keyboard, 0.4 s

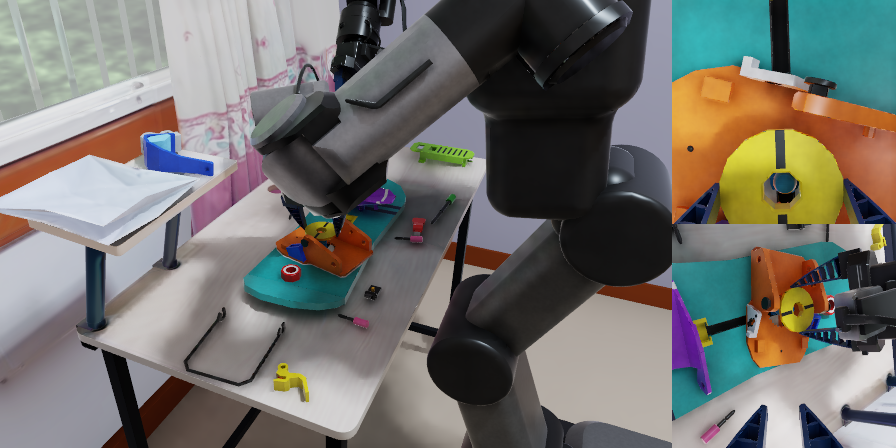R 13 369 1091, -15 75 -64, -45 -63 -64, 17. L -30 531 912, 12 94 31, 93 0 -38, 64. Camera 601, 0 50 87, 100 0 0

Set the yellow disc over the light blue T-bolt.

R> x1 L> d1 f7 x41
